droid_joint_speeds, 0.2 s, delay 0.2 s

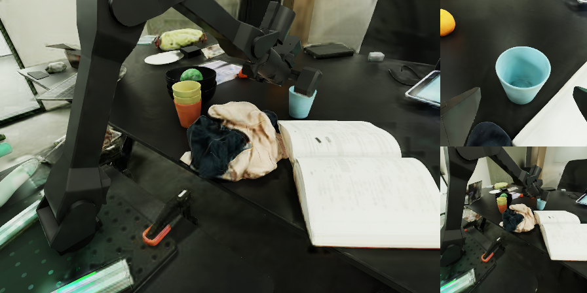R joints -6 119 85 -1 -1 0, 580 -60 121, 82 -8 -57, -9 -100 0, 85. Camera -19 -326 374, 60 54 -59, 65 -76 -2

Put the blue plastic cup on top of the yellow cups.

[0.00, 0.50, 0.57, -0.06, 0.00, 0.00, 0.00]
